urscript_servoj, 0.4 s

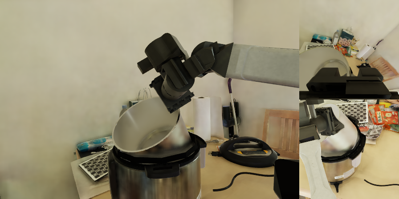R joints 26 127 139 -43 56 -2, 536 106 336, 80 -53 -29, -37 -81 45, 16. Camera 173 459 434, 81 -57 -13, -58 -81 -6
servoj([0.4577, 2.2184, 2.4288, -0.7519, 0.9733, -0.0285])
rq_move(201)

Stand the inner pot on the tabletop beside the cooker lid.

servoj([0.4558, 2.2188, 2.4246, -0.7466, 0.9704, -0.0285])
rq_move(255)
